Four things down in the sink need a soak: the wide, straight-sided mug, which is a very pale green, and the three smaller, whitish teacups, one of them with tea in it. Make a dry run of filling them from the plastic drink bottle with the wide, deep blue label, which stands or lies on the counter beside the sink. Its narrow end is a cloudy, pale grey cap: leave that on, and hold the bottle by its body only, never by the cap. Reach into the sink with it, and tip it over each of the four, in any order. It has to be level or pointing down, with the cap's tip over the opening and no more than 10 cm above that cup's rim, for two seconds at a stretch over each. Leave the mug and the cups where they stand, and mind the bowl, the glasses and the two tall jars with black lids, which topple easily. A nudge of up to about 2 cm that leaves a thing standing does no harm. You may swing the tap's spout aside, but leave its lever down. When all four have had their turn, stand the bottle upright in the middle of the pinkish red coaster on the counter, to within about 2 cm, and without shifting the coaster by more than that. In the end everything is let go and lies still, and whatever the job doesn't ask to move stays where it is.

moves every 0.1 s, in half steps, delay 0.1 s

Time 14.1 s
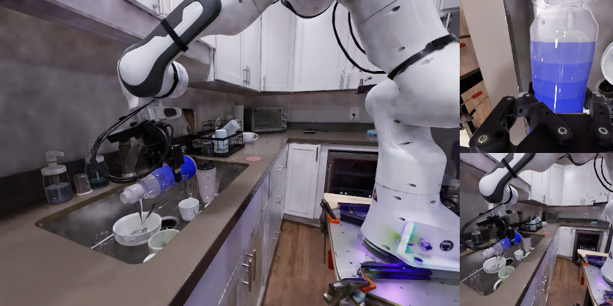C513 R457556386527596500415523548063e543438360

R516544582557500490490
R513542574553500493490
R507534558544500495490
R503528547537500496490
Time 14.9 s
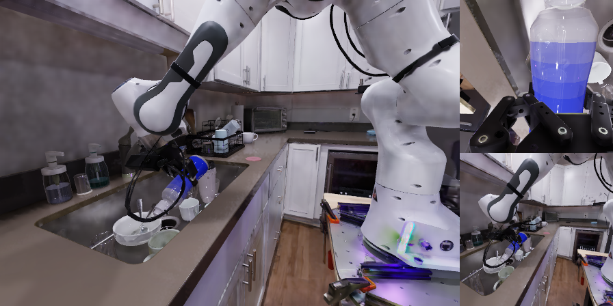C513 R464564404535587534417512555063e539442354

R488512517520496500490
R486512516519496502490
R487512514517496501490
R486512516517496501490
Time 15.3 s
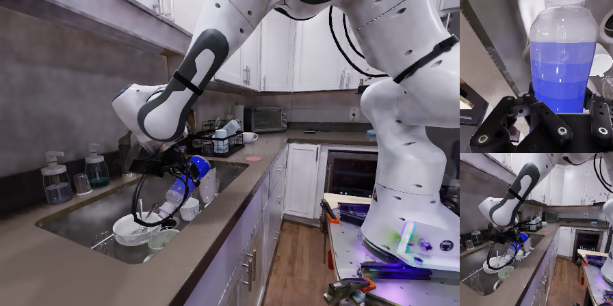C513 R466566407536584540417510555063e538443353

R487510514516496503490
R483508508514496504490
R481506503510496502490
R480504500507496503490
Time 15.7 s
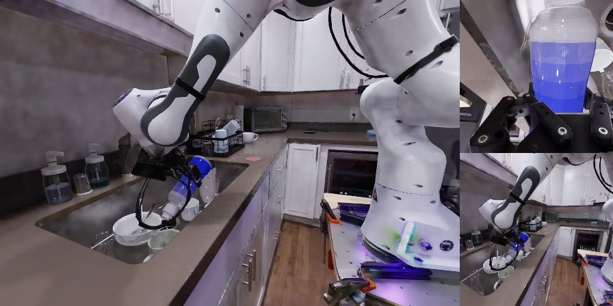C513 R466567409537583543417508556063e537444353

R480502500507496503490
R480502500507496503490
R483504499505498502490
R486504498
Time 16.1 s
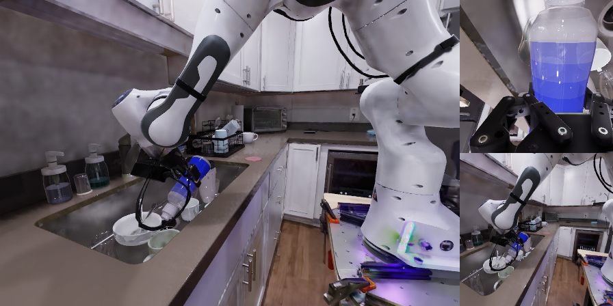C513 R465567409535582545417506555063e537444352

R489502500
R492500503
R494498504
R497498503
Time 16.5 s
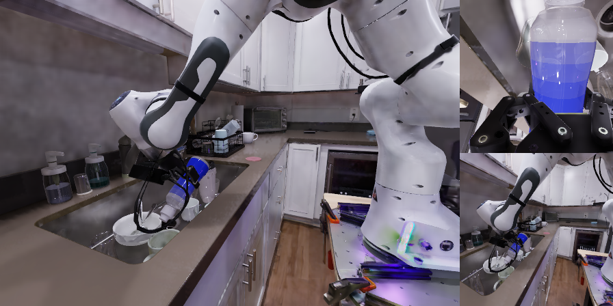C513 R464567408535582546416505554063e537444352

hold
hold
hold
hold
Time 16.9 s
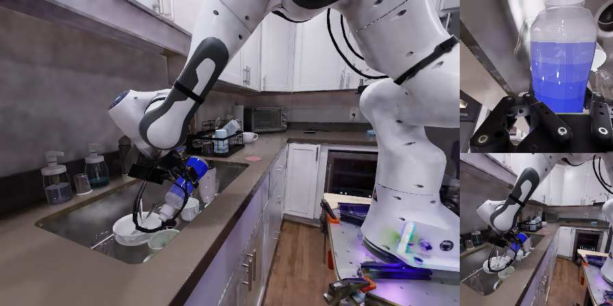C513 R464567409535582546416505554063e536445352

hold
R510490513504500500490
R515480526511500500490
R527468547520500500490
R539458561526500501490
R544456559528498501490
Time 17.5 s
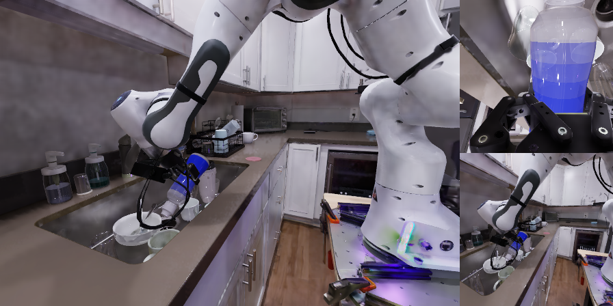C513 R465564416535578553416500555063e537444352

R550456559530498502490
R552456560530496502490
R548460554526496505490
R541466560528494506490
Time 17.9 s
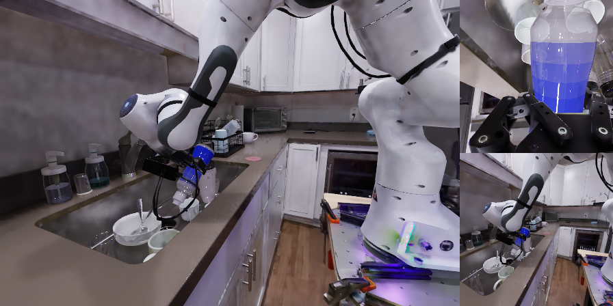C513 R470558428535567566416491553063e538443351

R536472566528492506490
R531478559525492507490
R519488565526492505490
R506494570528490506490
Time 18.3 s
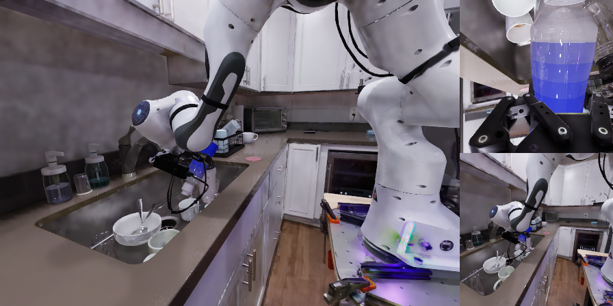C513 R473553440532556577415482549063e538443350

R497502566526490505490
R484516570527488503490
R475526572528488501490
R469526561523488502490e452570474
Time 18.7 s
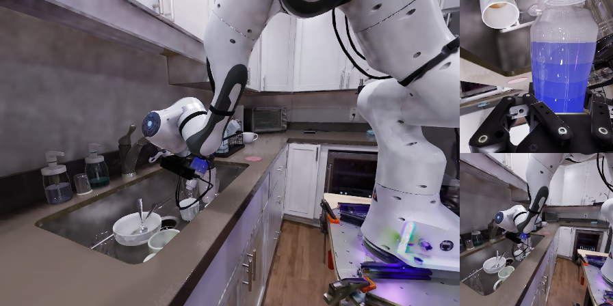C513 R473553451528545585413474542063e534448349

R469528550519490502490e455570473
R471526540517492501490
R477518523513494501490
R482512512505494502490
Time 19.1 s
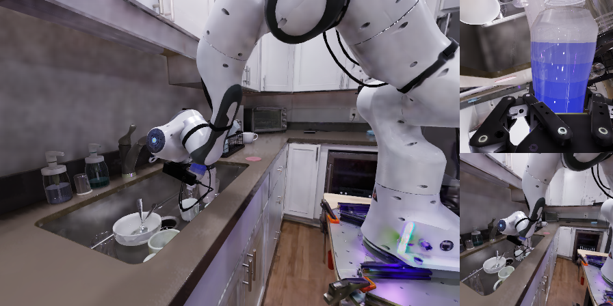C513 R470556458525537589412470537063e529455347

R488506503
R493500501
R496500500
hold
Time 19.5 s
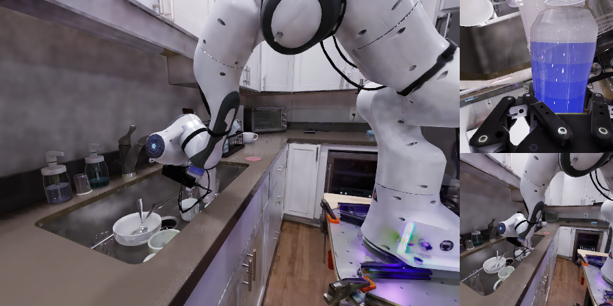C513 R468557459524536590412469535063e528458347

hold
R503502497
R506502496
R508502497
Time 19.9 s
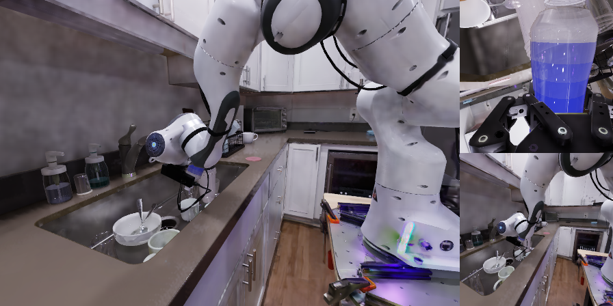C513 R467557459523536590411469535063e528458346

R508502497
R505502498
hold
hold
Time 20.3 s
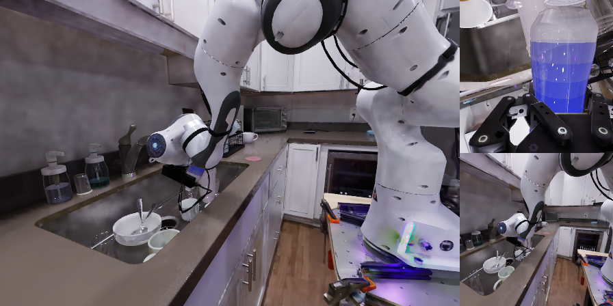C513 R468557459523537590411469535063e528457346

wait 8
R505490493498502495490
R511480490498502490490
R531466479494502480490
R552452471490504469490
R574458465486504463490
R588468465485504460490e538446488
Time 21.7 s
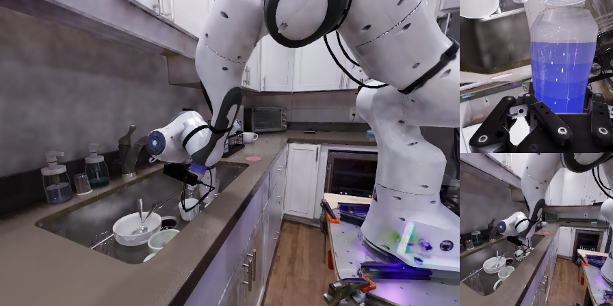C513 R472553457526536590409478535063e530454345

R593494467486504459490e529460489
R594512471486504459490
R576520477489504467490
R556520481492504474490
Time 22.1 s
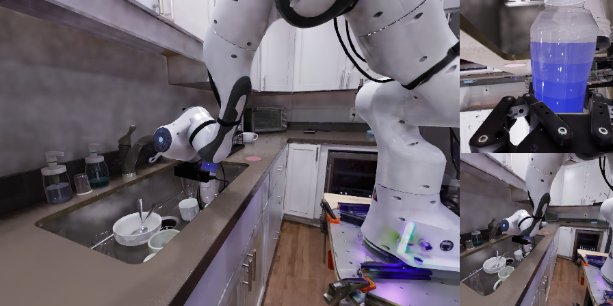C513 R483554454532536588407496536063e533450344

R535510485493504482490
R521500487495504487490
R511496490496504489490
R509494491497504492490
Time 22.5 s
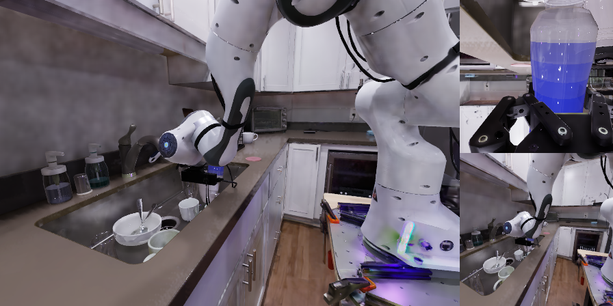C513 R487556453534536587407500536063e534449344

R509494491497506492490
R509494491497506492490
R506496492498504495490
R502496495
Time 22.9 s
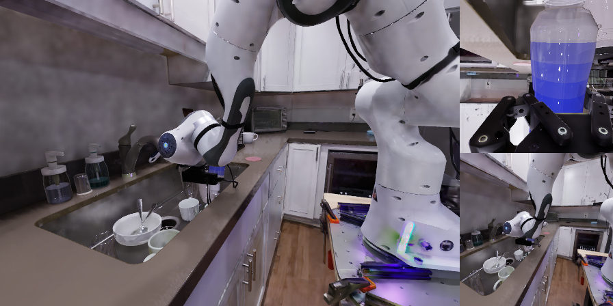C513 R488555452536535586407503537063e534449344

hold
hold
hold
R497502503
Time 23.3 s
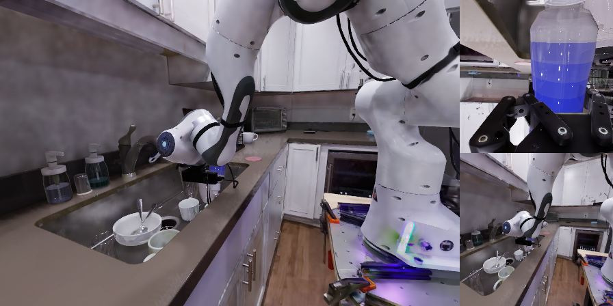C513 R488555451536536586407504538063e534449344

R497502503
R497502503
R498502504
R498502504
R498502504
R498502504
R499502502
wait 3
R501494512500500496490
R505484524
R511472549500500489490
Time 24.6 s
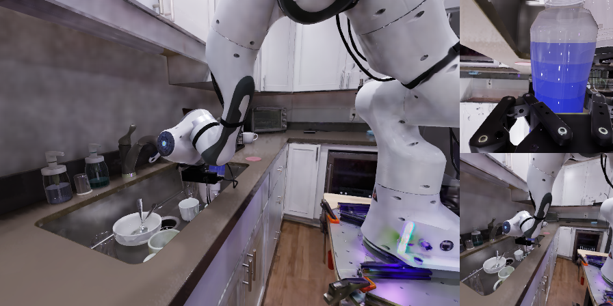C513 R488554452537536586408505538063e534449345

R519464570503500484490
R517466566502498486490
R519478572505496485490
R517490566505494485490
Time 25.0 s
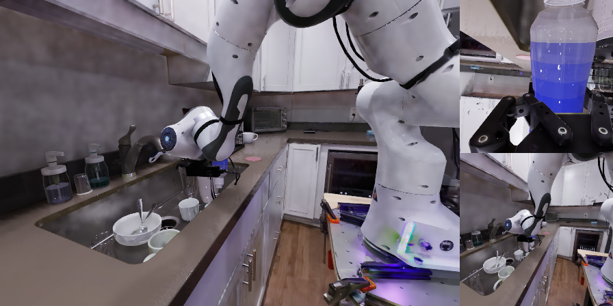C513 R491551461541534585409511540063e533449348

R514500563506492485490
R509506554506492487490
R503510547505492489490
R497512540504490491490
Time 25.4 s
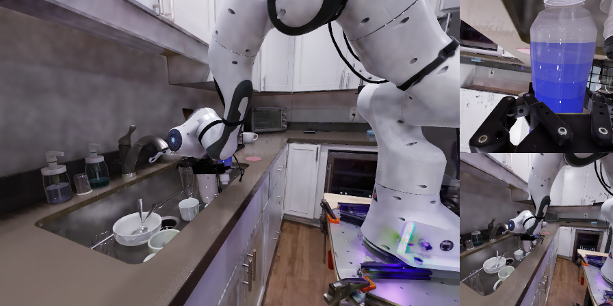C513 R496551468543530585410516540063e532451351

R495510537503490493490
R494508534504490495490
R494508532504492495490
R493506532502492495490
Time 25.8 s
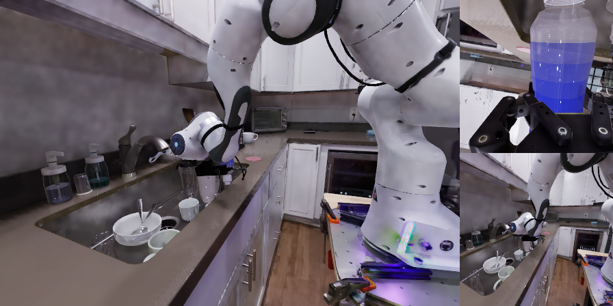C513 R497553471543528586410518540063e530453352

R493508532502492495490
R492506529502490496490
R491504525501490498490
R490502517503492499490
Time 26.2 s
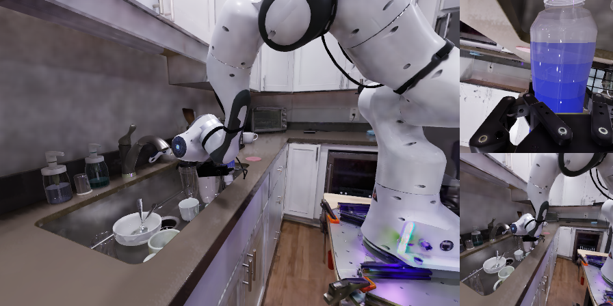C513 R497554474543527586410520539063e529455353

R489498515503492499490
R488498512503492499490
R488498512503492499490
R491498509502494501490
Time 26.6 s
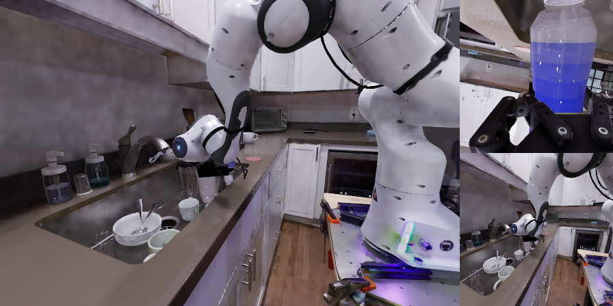C513 R497554475542527587410520538063e529456353

R495498507
R497498501
R497498497
R498498495
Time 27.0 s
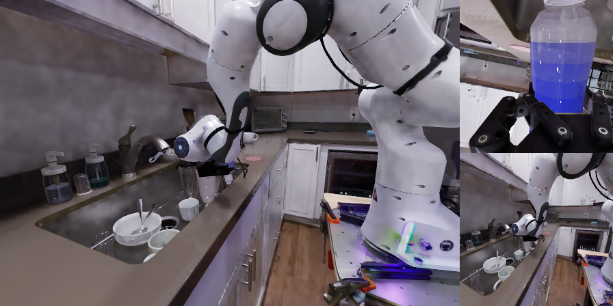C513 R496554476541526588409520536063e529456353

R500500496
hold
R504500500
R506500501
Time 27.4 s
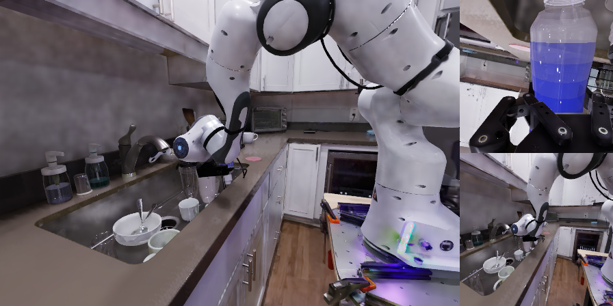C513 R495554475540526588409519536063e528456352

R504500500
R505502498
R503502497
R503502497
R503502497
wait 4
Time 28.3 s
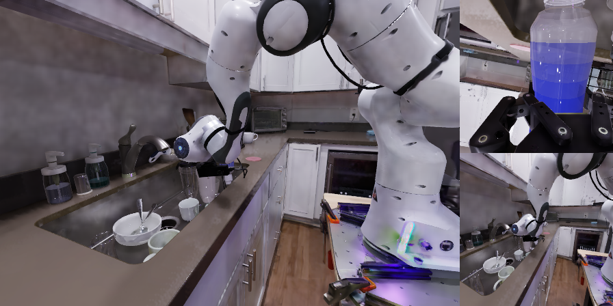C513 R496554475540526588409519536063e529456352

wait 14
R498496504495500496490
R498492505493498490490
R494482515483496479490
R488472523474492471490
R485462533468492464490
R483458538463490460490
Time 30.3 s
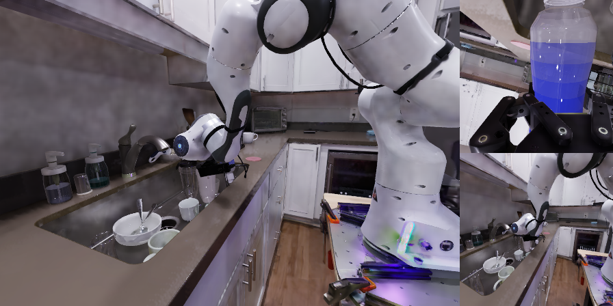C513 R495552477540528587411532531063e530454354

R486460537462490457490
R489464535462490457490
R493470530464490453490
R497476527466492452490
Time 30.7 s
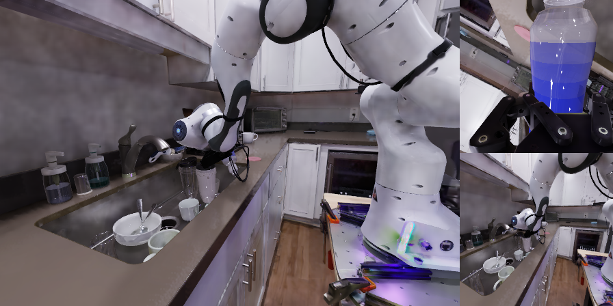C513 R494546482542534584418554519063e533450359

R503482523467492451490
R506488522467492451490
R510492522467490451490
R514492524470490449490
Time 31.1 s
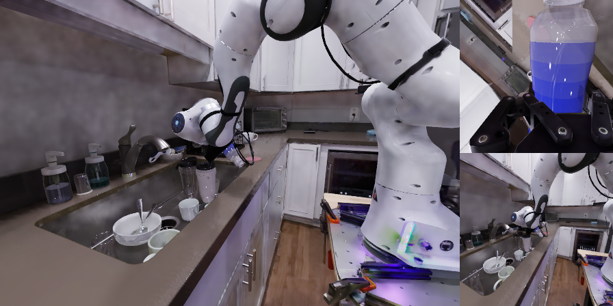C513 R495544485545536581432573505063e534449363

R516492523470490449490
R518492523470492449490
R519494521470492449490
R521494522470492449490
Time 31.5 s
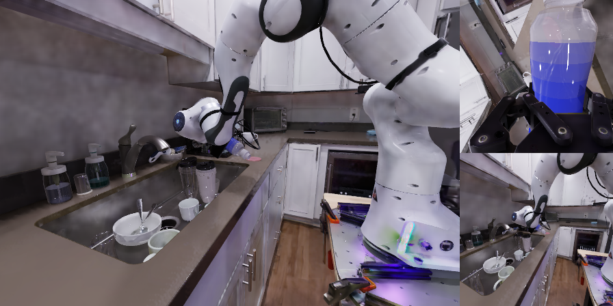C513 R499543487550536579451587491063e534449366

R521496522470490449490
R523496521471490448490
R524494524471490448490
R524494524473490448490
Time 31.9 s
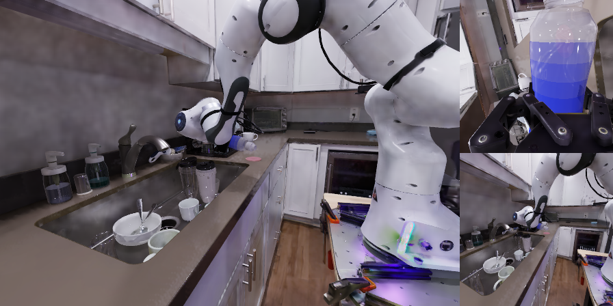C513 R503542489554534577474594476063e535449369

R525492527473490447490
R525492528475488447490
R524490530476488446490
R525492533476488446490
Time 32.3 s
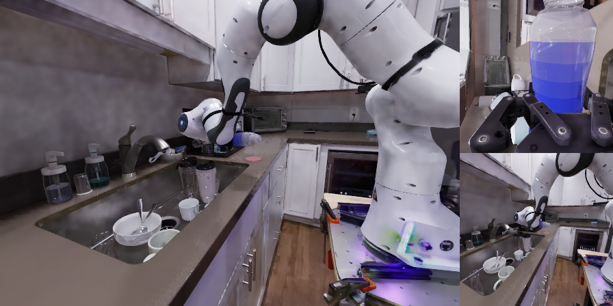C513 R508541492558531575498593463063e535449370

R527494534476488446490
R528494534476488446490
R530496537476488446490
R530496535477488444490
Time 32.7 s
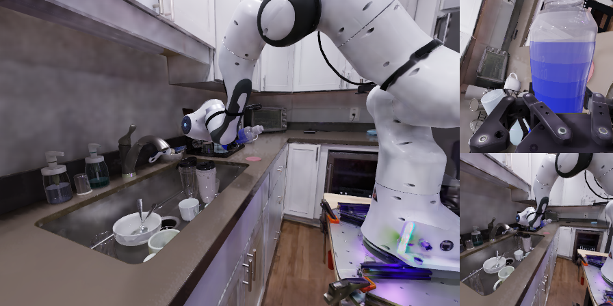C513 R512540495560527575522585452063e535450372

R531496538477488444490
R533496539477488444490
R534494541477490444490
R537494545477490444490
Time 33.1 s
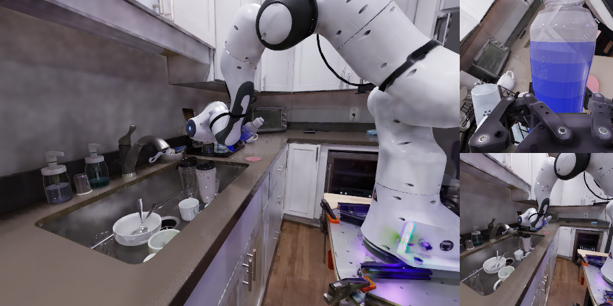C513 R517538500561521576545571445063e535451375

R536492547479490445490
R538492547479488443490
R537490549479488443490
R539490550479490443490
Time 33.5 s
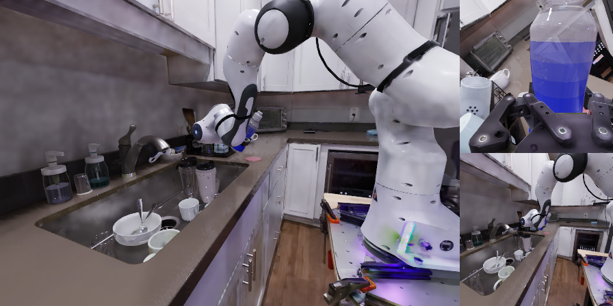C513 R523537505561514578563550441063e535452377

R538492552479490443490
R538494552479490443490
R537500554479488445490e495522526
R536506553479488445490e495524526
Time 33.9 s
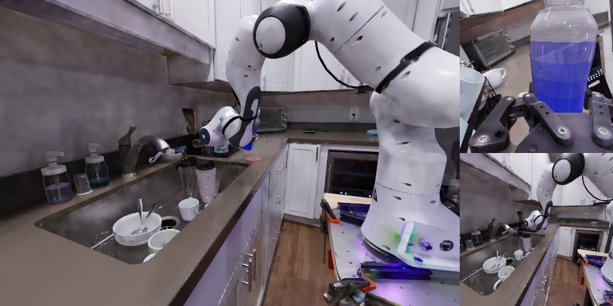C513 R529535511561506579576526440063e535453379

R529524548481490454490
R520540539485492465490
R510548531488494473490
R503548528492494479490
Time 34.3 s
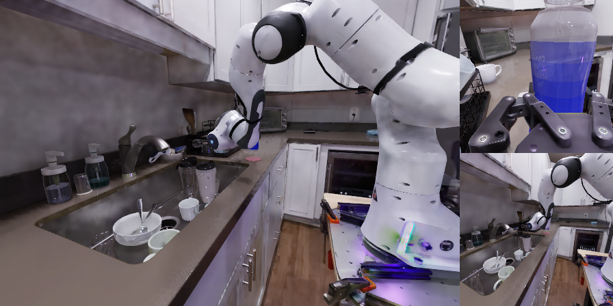C513 R534537515559502581581507441063e535456382

R498540525493494482490
R492534523495494487490
R489530524497496492490
R488528523498496495490
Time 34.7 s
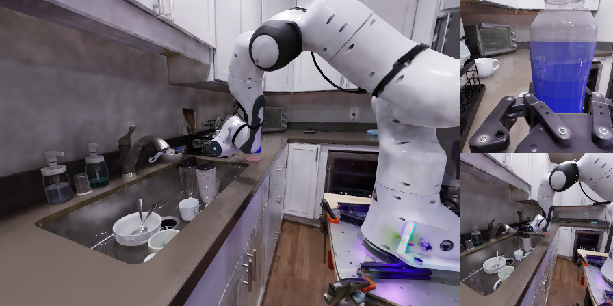C513 R535542515558500582582502442063e533459383

R488530523
R490532522
R490528522
R492524523
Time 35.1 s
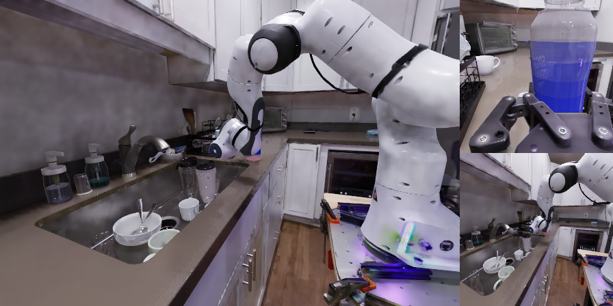C513 R535544515557500582582500443063e533460383

R492518523
R492516523
R492514523
R492514523
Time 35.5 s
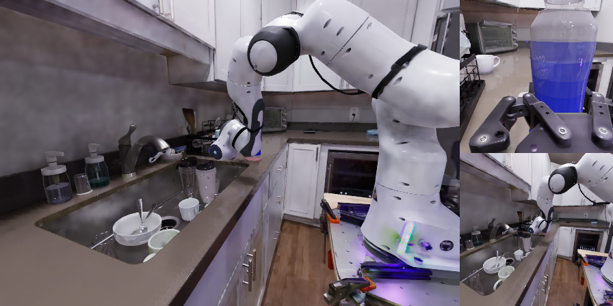C513 R534545515557500582582500443063e532461384

R494514519
R494510513
R495506507
R495500502
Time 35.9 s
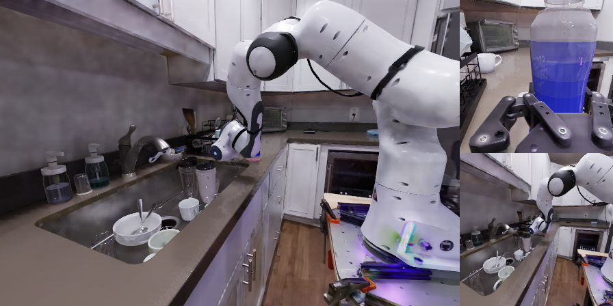C513 R534547518557499582582500443063e532463385

R498498499
R501496498
R502496496
R502496496
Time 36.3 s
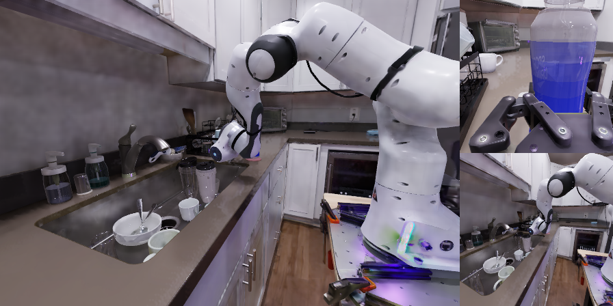C513 R533547518556499583583500444063e531464385

R502502496
R502508496
R502514496
R503520497
R503518499
R504520500
R502520501
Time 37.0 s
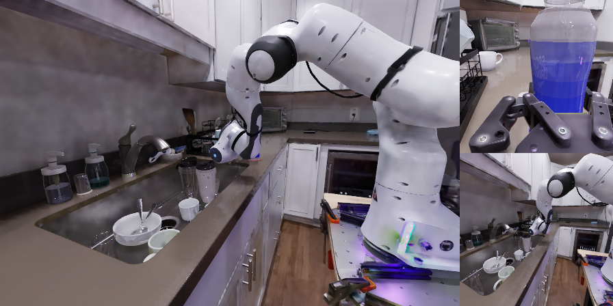C513 R533548518556499583583499444063e531465385

R502526501
R500500500
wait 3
R500500500500500500526
R500500500500500500526
R500500500500500500526
